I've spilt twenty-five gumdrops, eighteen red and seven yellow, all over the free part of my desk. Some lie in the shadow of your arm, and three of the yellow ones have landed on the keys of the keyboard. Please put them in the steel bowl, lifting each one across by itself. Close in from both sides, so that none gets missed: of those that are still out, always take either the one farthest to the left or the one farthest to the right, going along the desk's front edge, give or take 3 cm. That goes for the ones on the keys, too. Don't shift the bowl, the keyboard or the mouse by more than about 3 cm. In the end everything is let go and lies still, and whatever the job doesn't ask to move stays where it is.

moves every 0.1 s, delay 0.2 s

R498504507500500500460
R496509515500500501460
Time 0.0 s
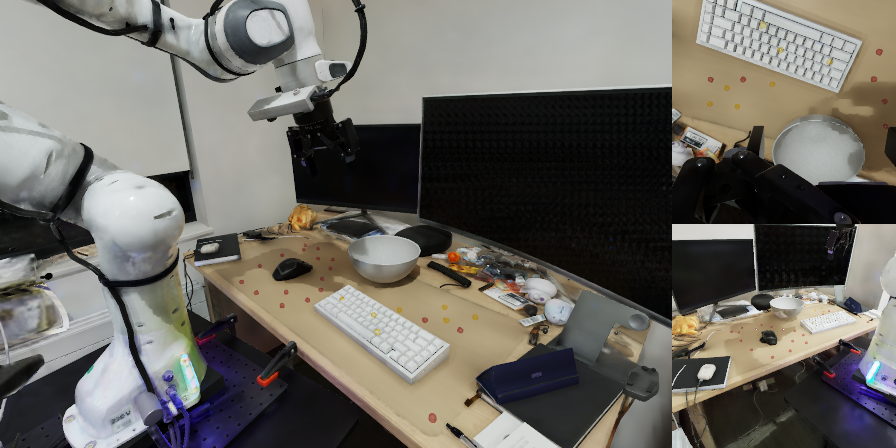C520 R496543422522597511418512557087e388472340

R492519533499500501460
R488529550499500502460
R483540567499501503467
R481547578499501504477
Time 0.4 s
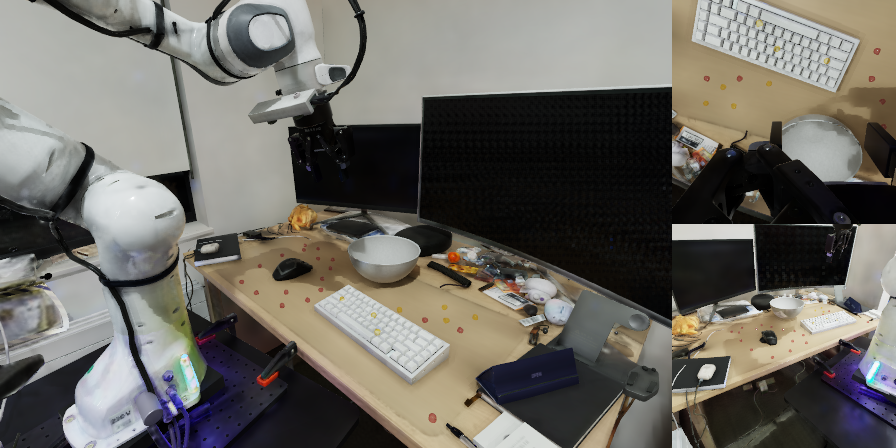C520 R494546428521597510418512556054e392470343

R481551583498501505487
R482553585498502506500
R483552587497502506500
R485550589497502506500
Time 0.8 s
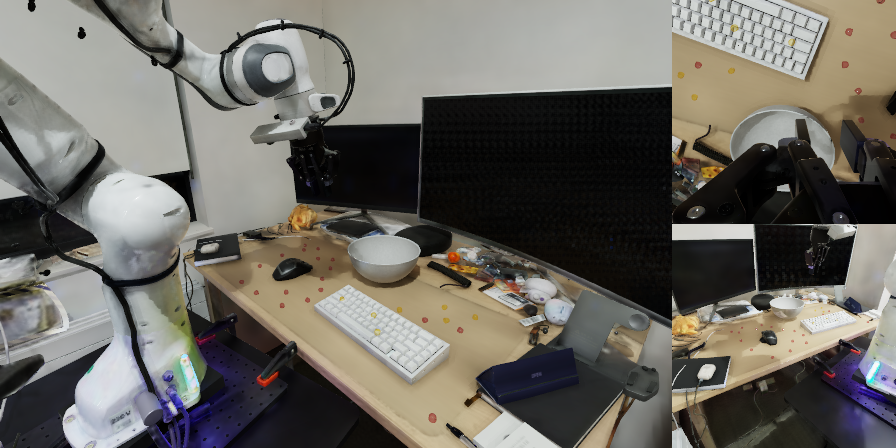C520 R487560449518598509417510555031e403463355

R485550591497502507500
R485551592497502507500
R485552592498502507500
R485553593498502507500
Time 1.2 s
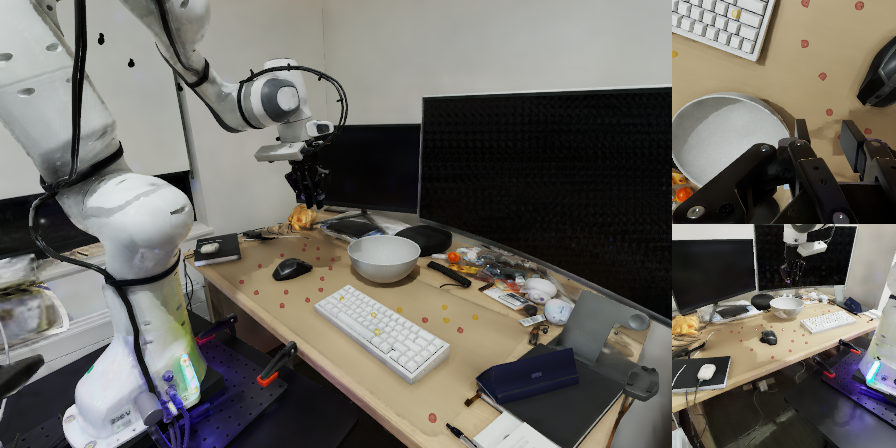C520 R480576476513599506417508555031e418459380

R484553593498502507500
R484553593498502507500
R483553594498502506500
R483554594498502506500
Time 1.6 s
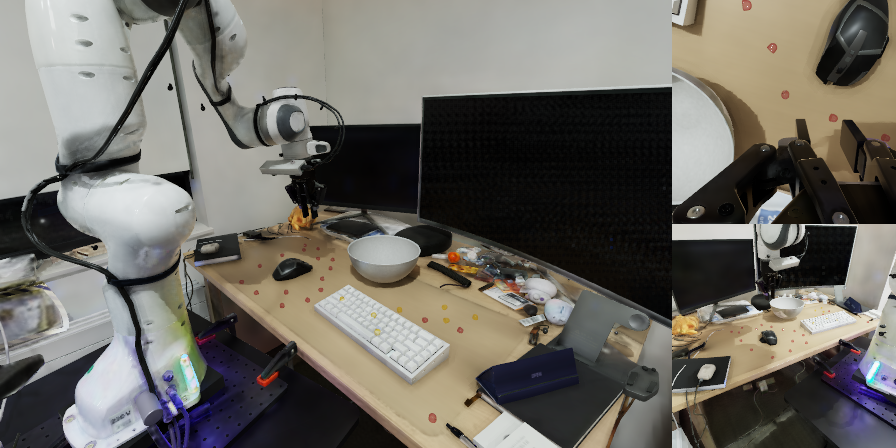C520 R475588497508600504417505555031e429464401

R484552589498502505500
R485550584497502505500
R488543572496502504500
R490536563496502504500
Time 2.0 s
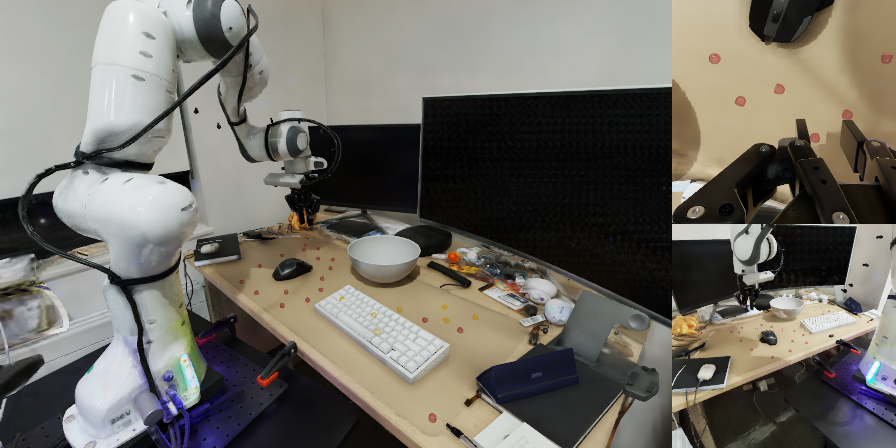C520 R469603522503600503417501555031e437476422

R494526548497502503500
R496518536498502502500
R498510522498502501500
R498504512498502501500
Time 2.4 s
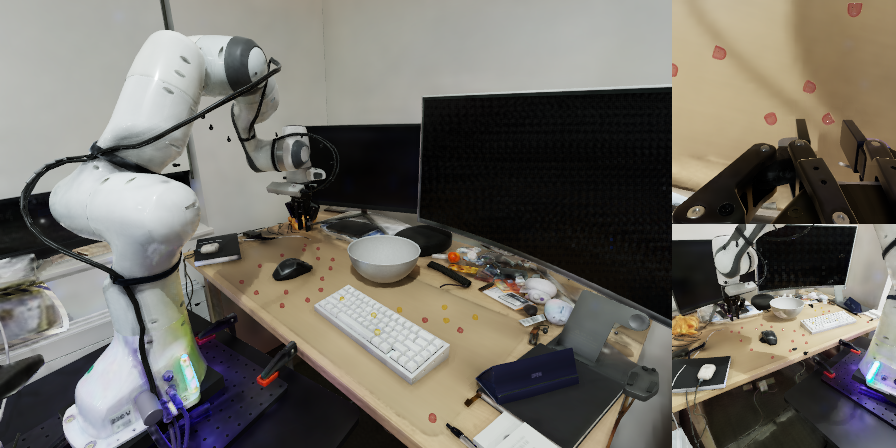C520 R466613538501600502417499556031e440488435

R498500505498502501500
R498498502498502501500
R498498500498502501500
R497499499497501501500
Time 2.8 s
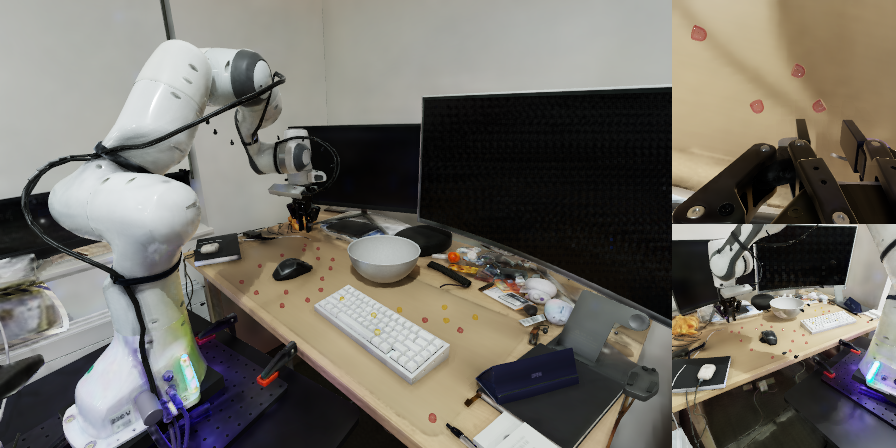C520 R466614540501600502417499556031e440492437

R497500500
R498501501
R499501501
hold
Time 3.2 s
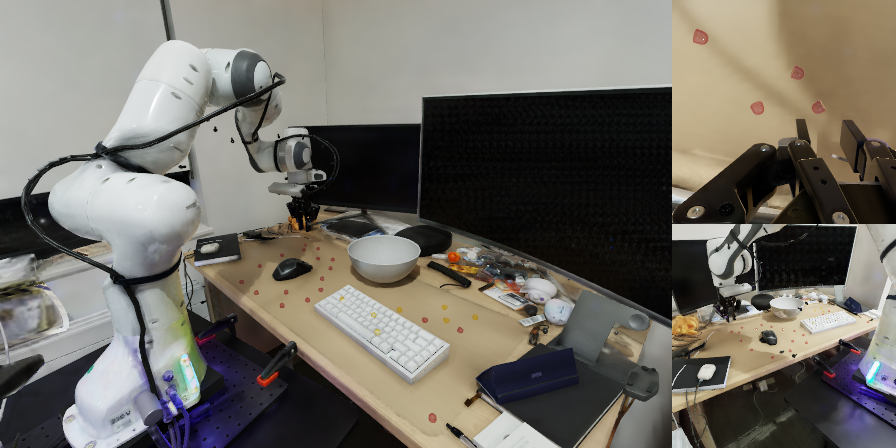C520 R466613540500600500418500557031e440492438

hold
hold
hold
hold
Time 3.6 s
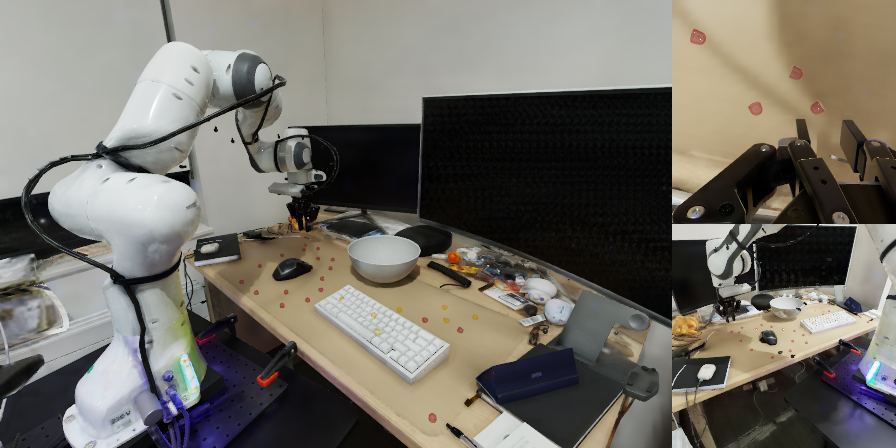C520 R466614540500600500418500557031e440493439

R499503501
R499507502
R499515504
R499521505
R499527506
R500531507
R502529508
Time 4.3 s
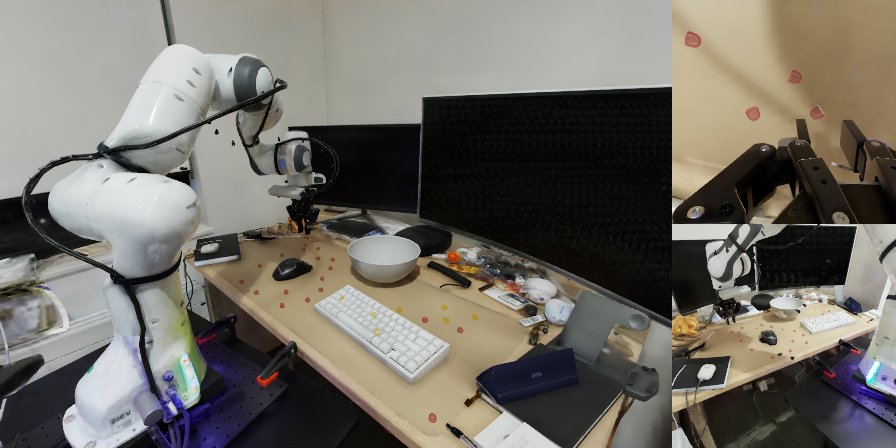C520 R465618540499600498418500557031e441495440

R503526508503500498500
R504520507503500498500
R505515505503500498500
R505510503503500498500
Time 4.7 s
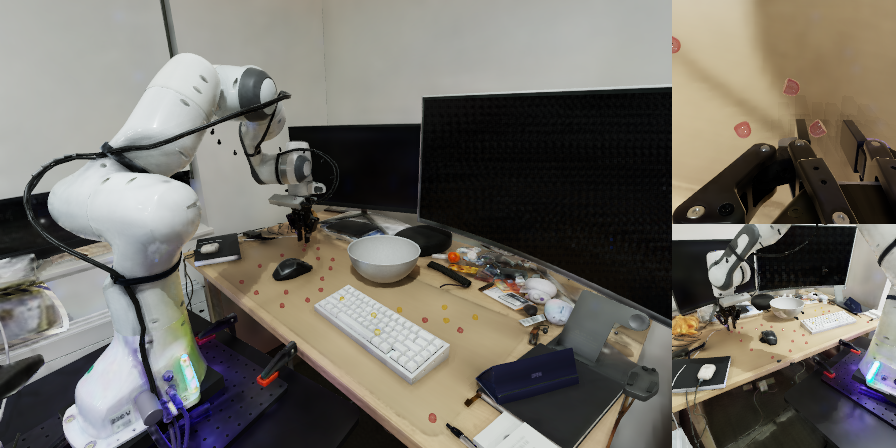C520 R464626540498600498418500557031e442499442

R505507502503500498500
R505505502502500497500
R505503501502500497500
R505502502502500497500
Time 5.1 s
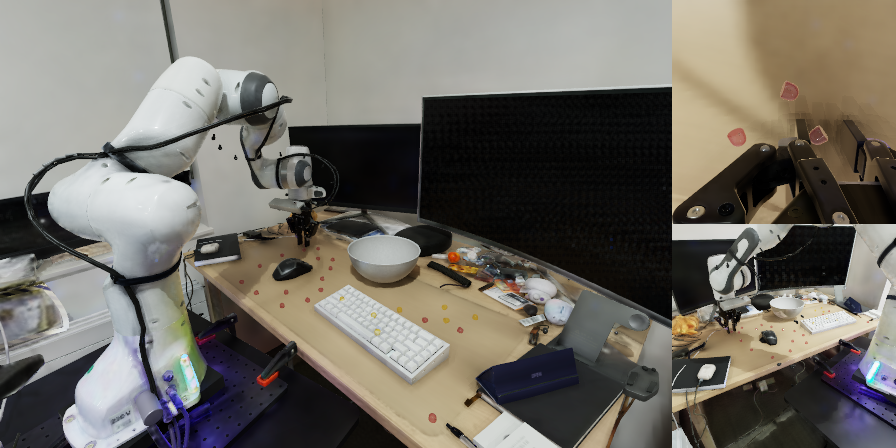C520 R464629541498600498418499557031e442501443

R505502502502500497500
R506502502502499497500
R506502502502499497500
R505502501502499498500
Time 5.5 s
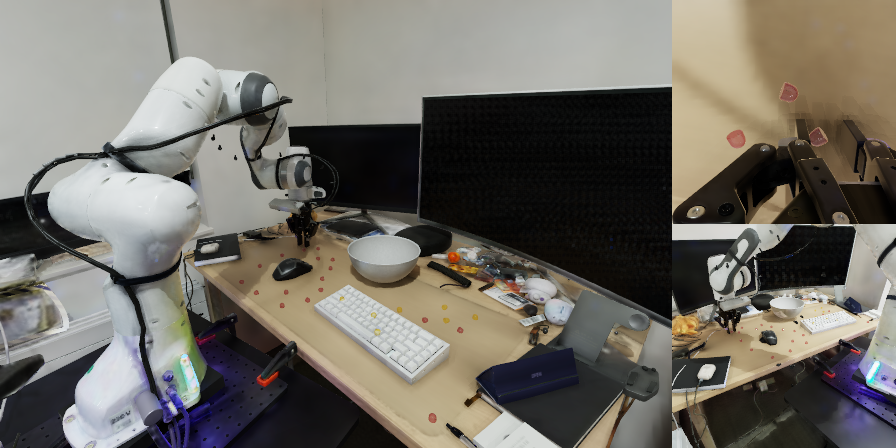C520 R464629541498600498418499558031e442501443

R503502499
R501501498501499499469
R500500497500500499469
R500499497500500500472
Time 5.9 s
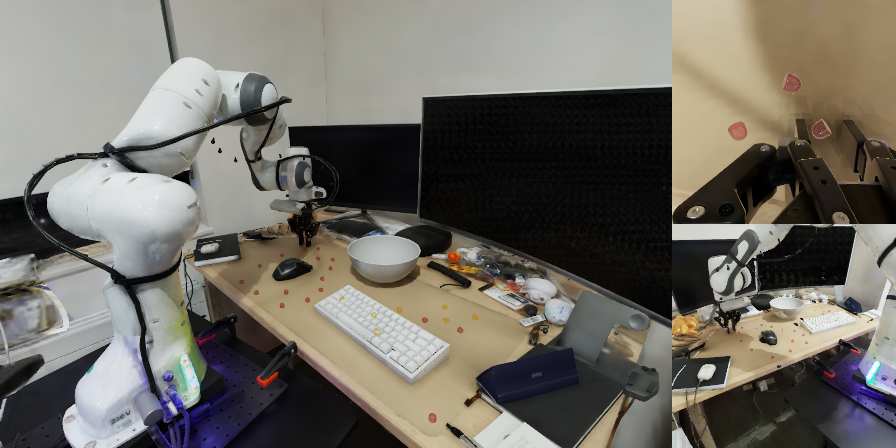C520 R465629542500600500418500557027e442501443

R499499498500500500483
R500498498500500500491
R500498498500500500491
R500498498500500500491
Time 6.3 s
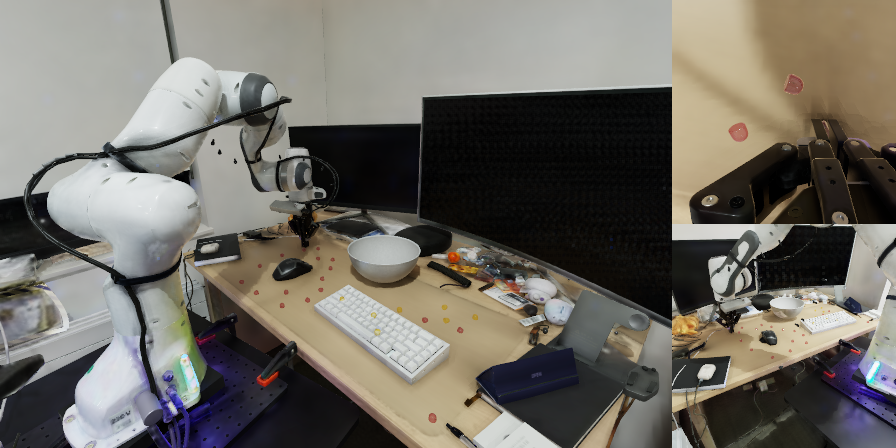C520 R465630541500600500418500557008e441501443

R500498498
R500498498
R500498498
R500498499
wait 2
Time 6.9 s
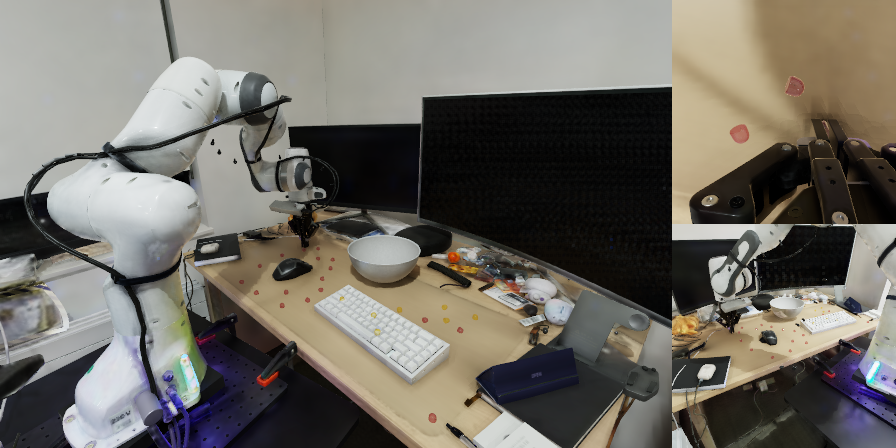C520 R465630541500600500418500557008e441501443

hold
hold
hold
hold
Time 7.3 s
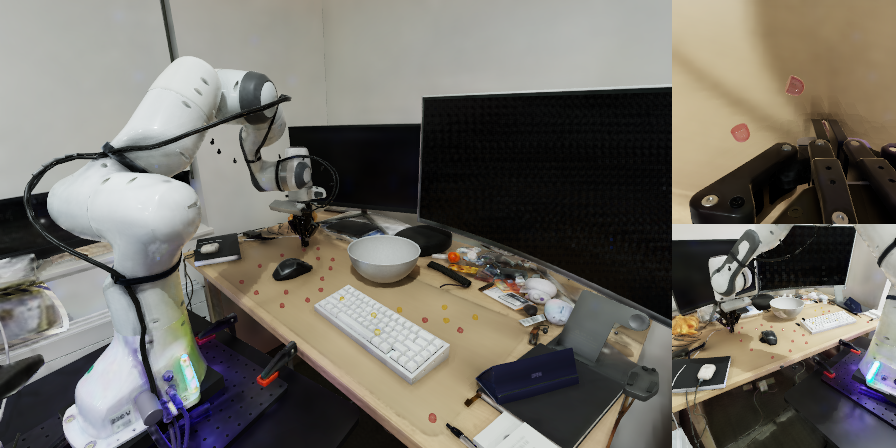C520 R465629541500600500418500557008e441500443

R501492499
R502484498
R509466490
R517451482
R531440466
R542435453
R551439442498499502491
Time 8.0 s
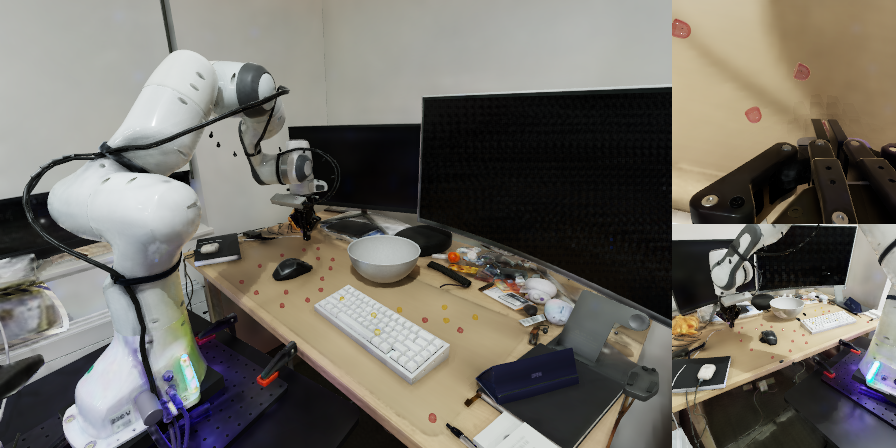C520 R472616538502600502419501558008e442492437

R555446435498498503491
R556458432498498504491
R556468432499498504491
R556480433499498504491
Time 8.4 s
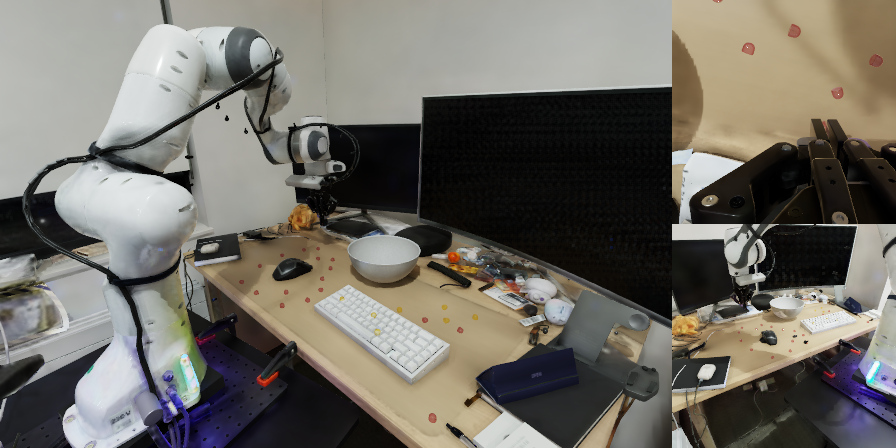C520 R492600521503600500419502559008e445481425

R556489434500497504491
R556505438500497504491
R556517442501497504491
R547537454502498503491
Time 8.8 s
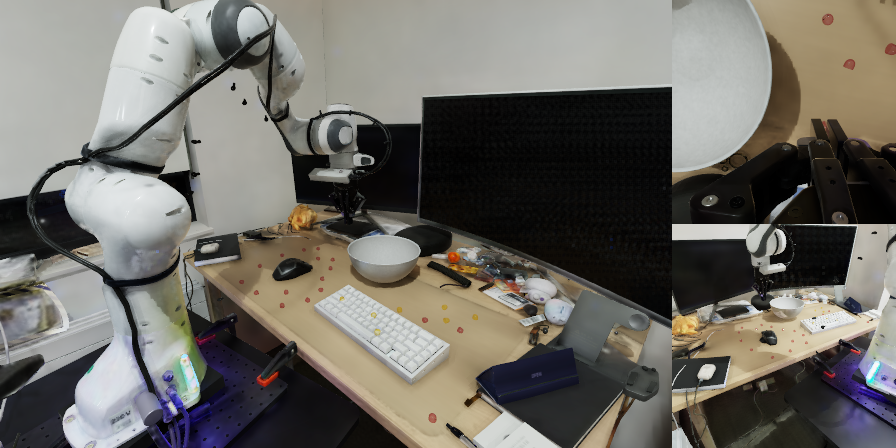C520 R512597500502600498419503559008e449477416

R540552466503498503491
R526559483503497502491
R516561496503497502491
R509551507503497502491
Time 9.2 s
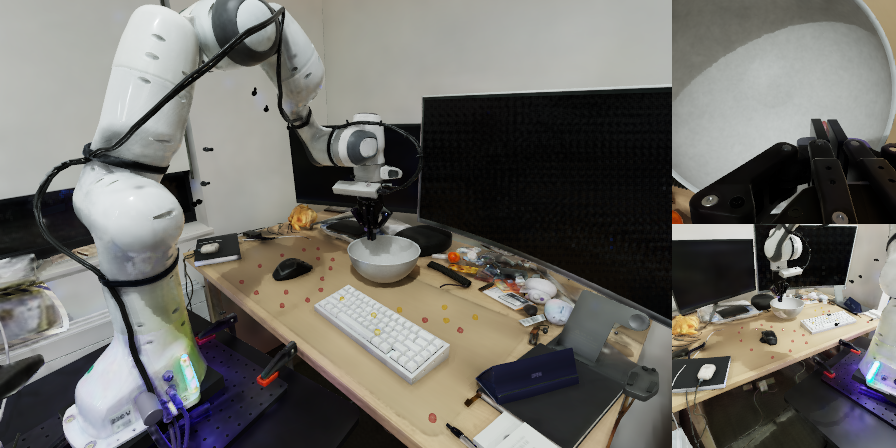C520 R523607486501600498419502559008e454478414

R505539511503498502491
R505523512503498501491
R507511513503498501491
R507504513502498501491
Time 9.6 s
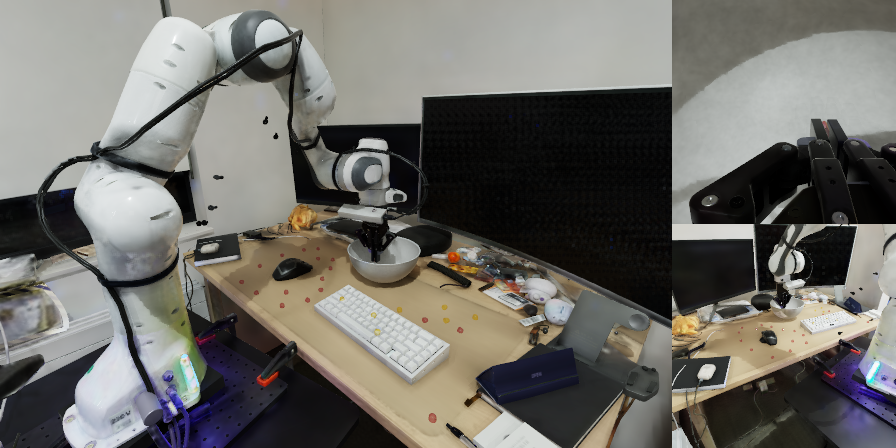C520 R524621484501600498419502558008e459483417

R507502513502498501491
R507502512502498501491
R506503512502498501491
R505504510
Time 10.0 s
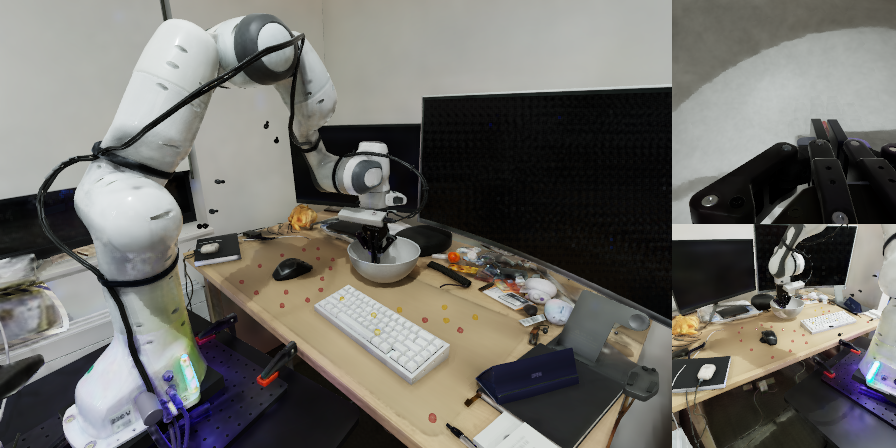C520 R524621485501600499419502558008e459484418

R504505508
R502504505
R500502502
hold
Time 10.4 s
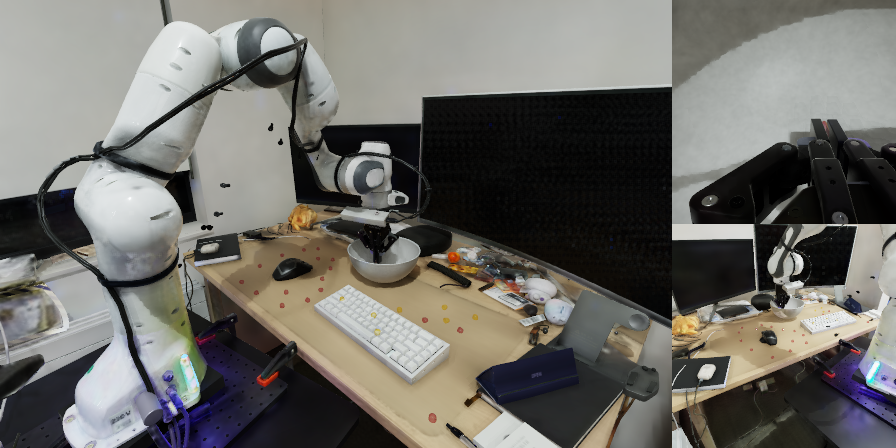C520 R526622487500600500418500557008e460485419

R498498499
R498498499
R498498499
R497498499
R497498498
R498498498
R498498498
R499498499
R499497499
R499497499
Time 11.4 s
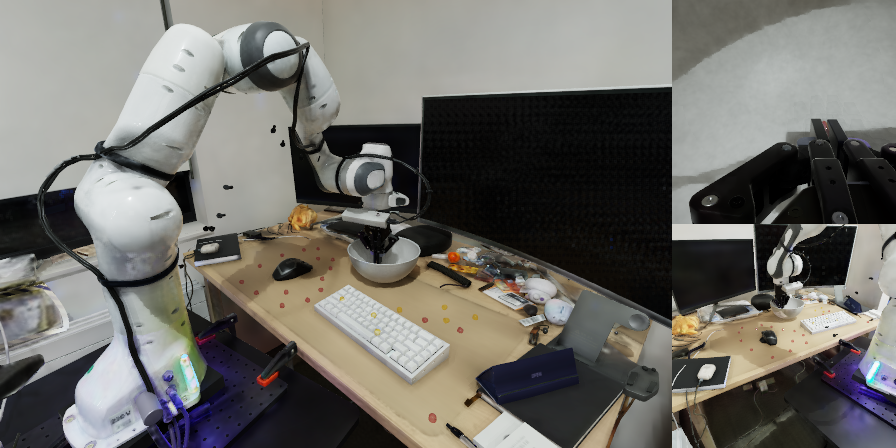C520 R526622487500600500418500557008e460486419

R499497499500501500522
R499498499500501500522
R499493494500500500522
R499488490500500500512
R500475476
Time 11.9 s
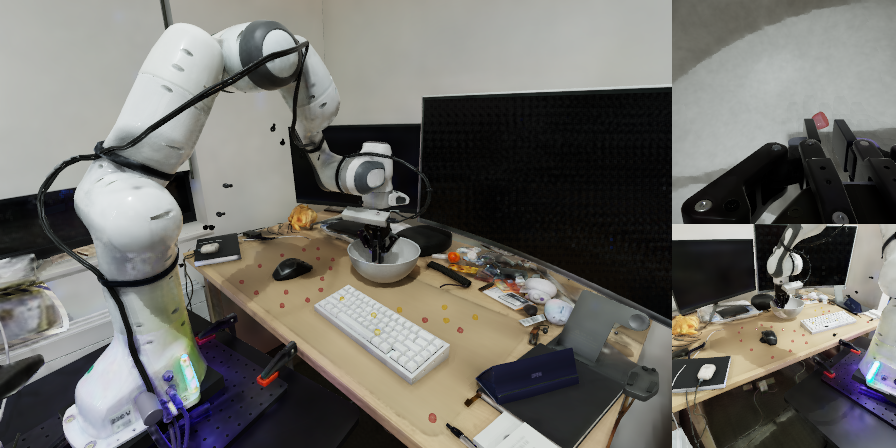C520 R526621488500600500418500557028e460485418

R501464463
R502454443
R502448428
R500450416
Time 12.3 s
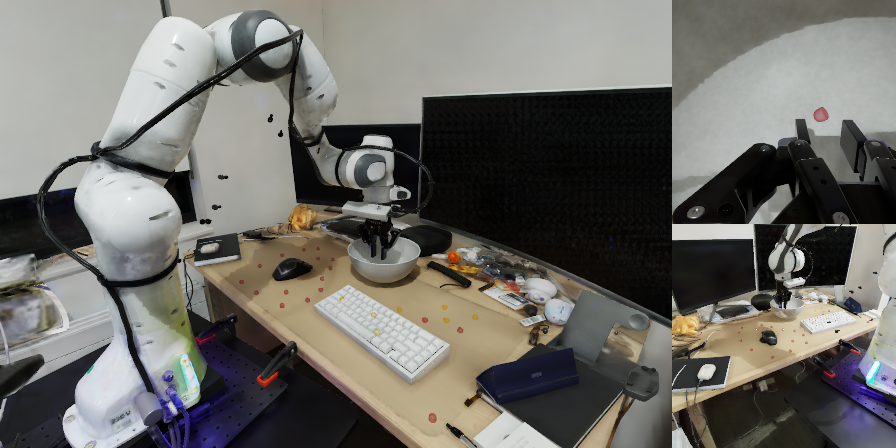C520 R527612479500600500418500557031e456479412

R498455410
R496464407
R495471406
R495479406
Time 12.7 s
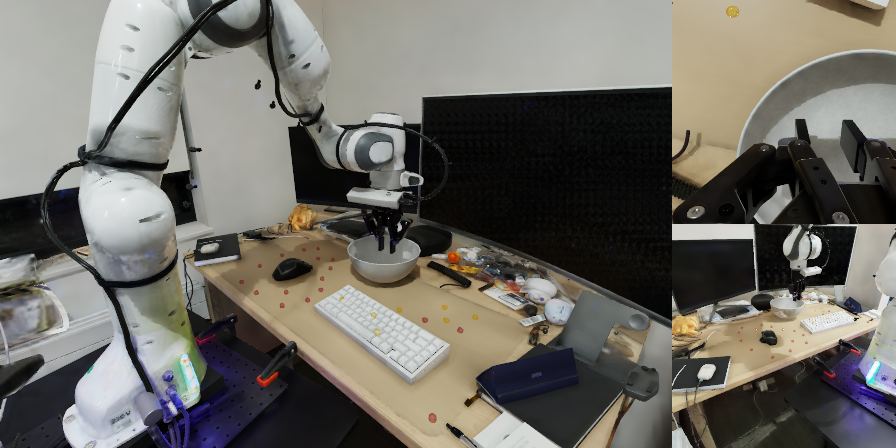C520 R530600458499600499418500558031e450470400

R496484407
R497491408
R499495409
R501502410
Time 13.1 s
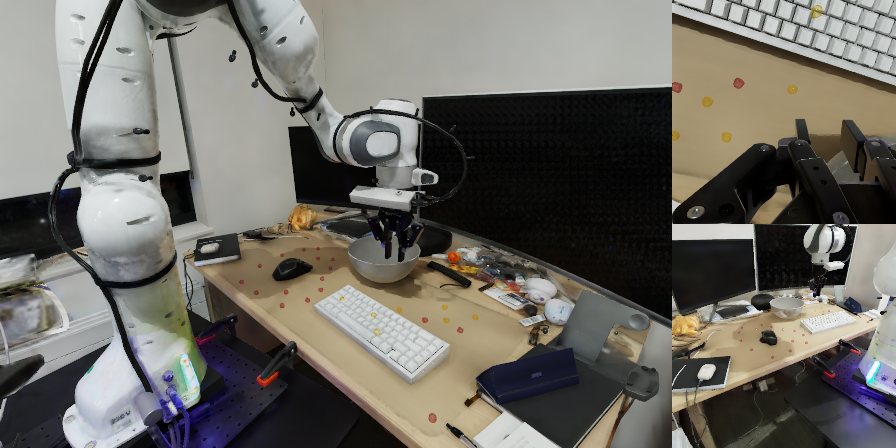C520 R530594430498600499418499558031e442463389

R503507410502499498500
R505514412502499497500
R507519413501499496500
R508525416501499496500
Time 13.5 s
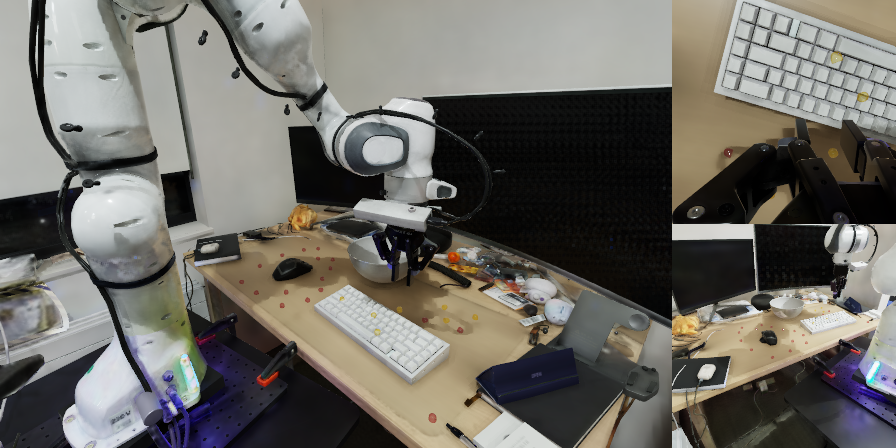C520 R530596402496600500419497558031e438461381

R509530418501499496500
R511536424500498496500
R512541428499498496500
R513541440498498497500
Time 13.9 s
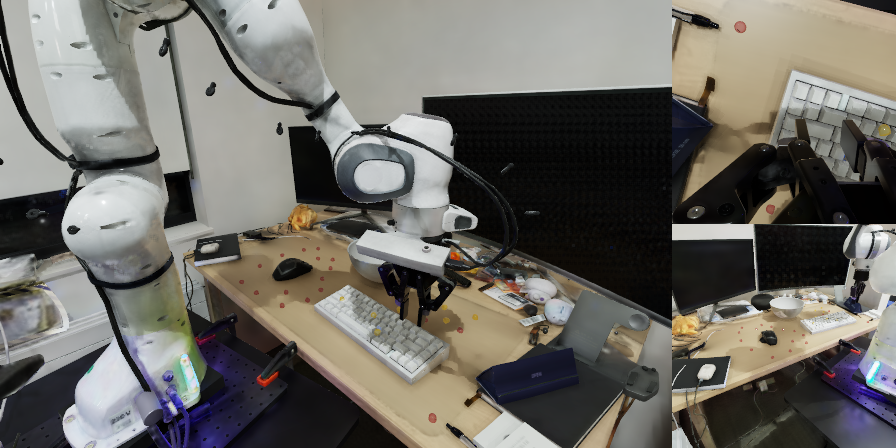C520 R530602377497600502419497558031e441462377

R513539449498498497500
R514531462498498497500
R516524470498499497500
R516515479498499497500
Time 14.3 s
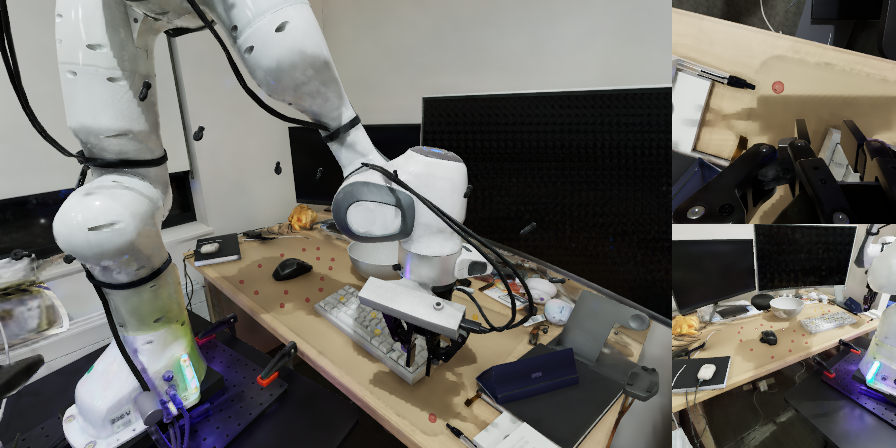C520 R529613362497600502419497558031e449465377

R516509486498499497500
R515505490498498497500
R515503492498498497500
R514503492498499497500
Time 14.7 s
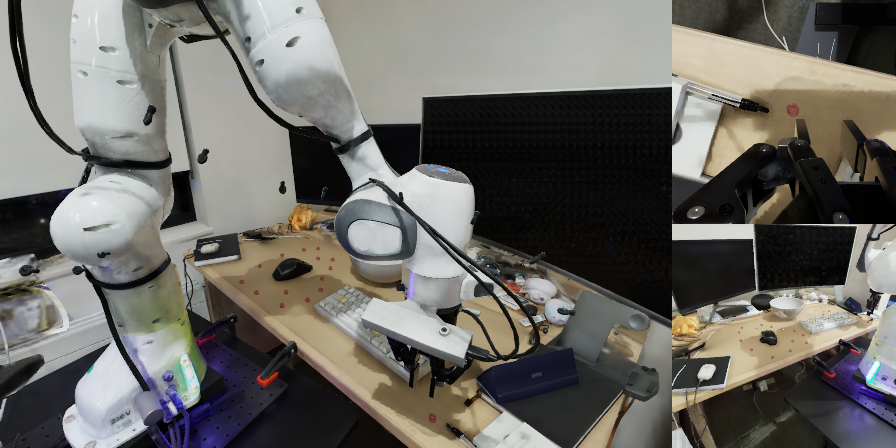C520 R530616359497600502419496558031e453467377

R513503492498499497500
R510504493498499497500
R507504495
R504503498
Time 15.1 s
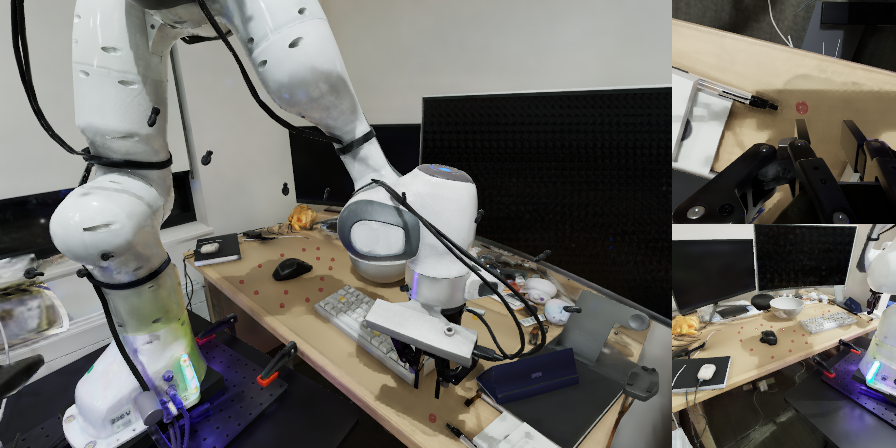C520 R532616358499600501418499558031e454467377

hold
hold
R499498501
R499498500
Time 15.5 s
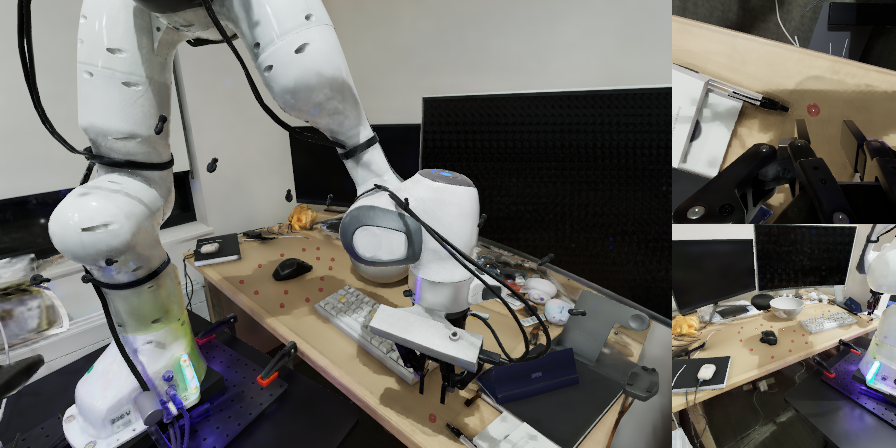C520 R534617357500600500418500557031e456468377

R498498500
R498498500
R499498500
R499498501
R499498501
R499498501
R500503500
R501508499
R501517499
R502526499
R501532499
R501534498
R501531498
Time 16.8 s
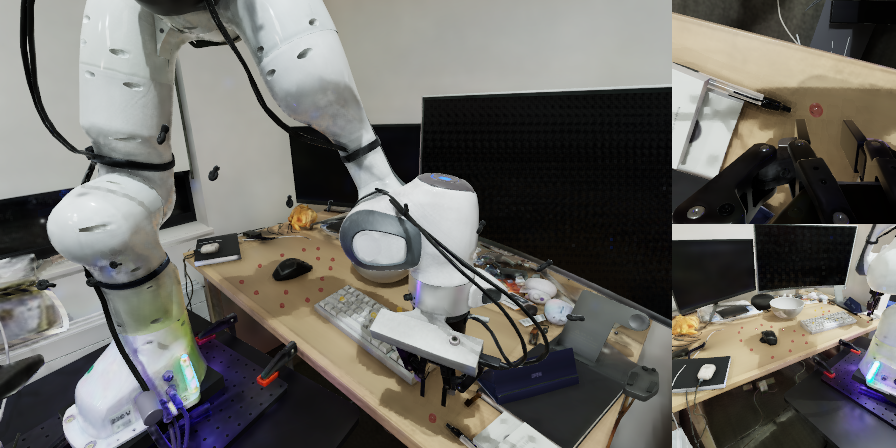C520 R534620357501600500418501557031e458470377

R503526498
R503519499
R502514499
R502510500
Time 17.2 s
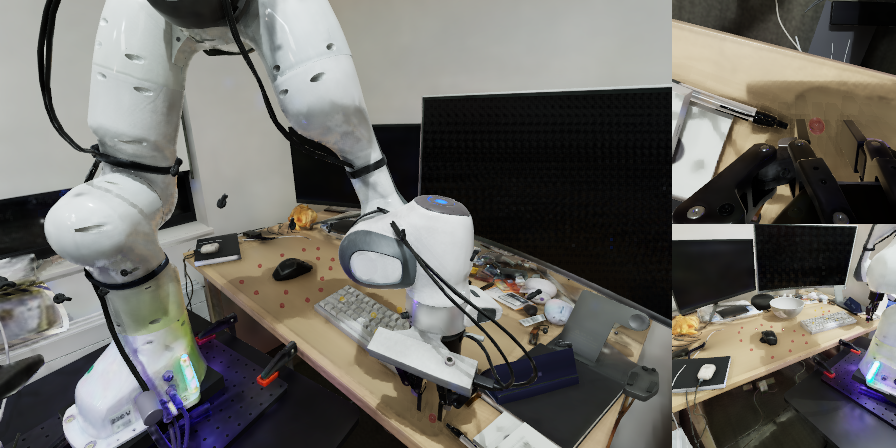C520 R533627357500600500418500557031e462472377

R502508500
R502507500
R502506499
R502506499
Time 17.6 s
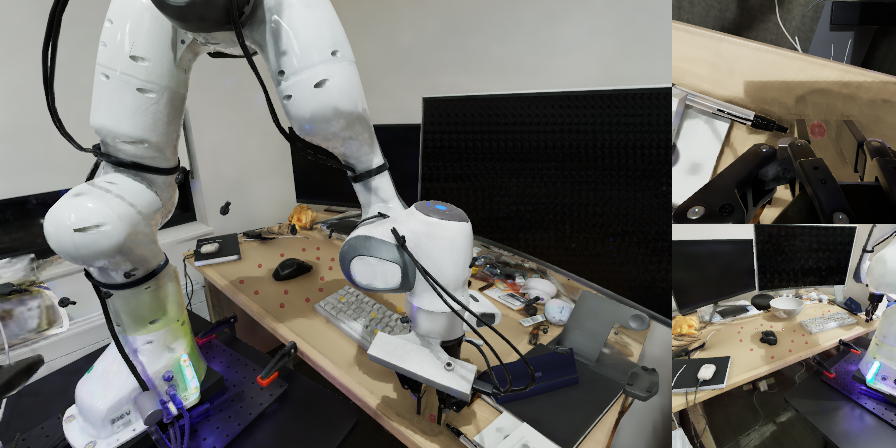C520 R533628357500600500418500557031e464473377

R502506499
R502505499
R502503500
R501501500500500501469
